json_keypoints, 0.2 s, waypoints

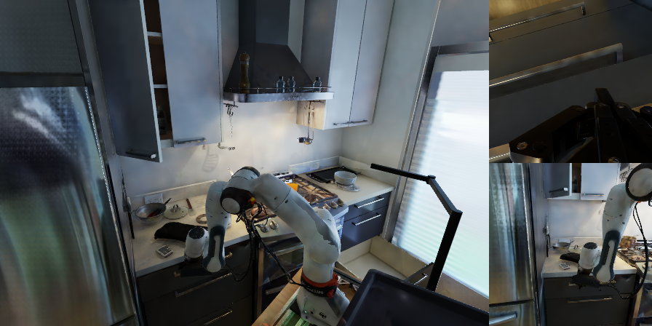R 595 189 -92, 33 -3 -94, 55 82 16, 0. Camera -274 707 870, 64 -70 -33, -74 -68 0
{"arm": {"points": [555.3, 192.7, 20.8, 589.3, 180.2, -94.0, 600.4, 197.0, -90.7]}}

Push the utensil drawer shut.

{"arm": {"points": [581.0, 183.5, 22.4, 616.4, 171.8, -92.1, 627.7, 189.0, -88.5]}}
